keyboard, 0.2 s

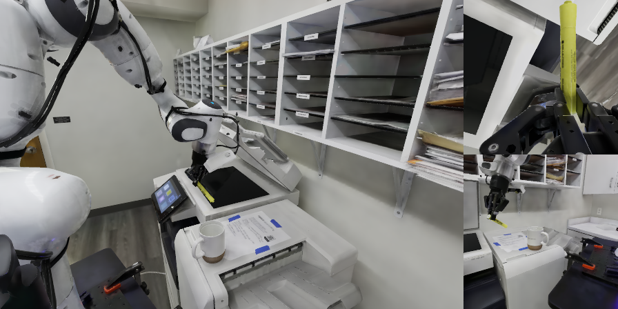R -142 401 836, -22 94 26, -64 7 -77, 18. Camera 592, 0 32 95, 100 0 0

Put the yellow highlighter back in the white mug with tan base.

> d7 r7 s17 i2 e1 j3 x17
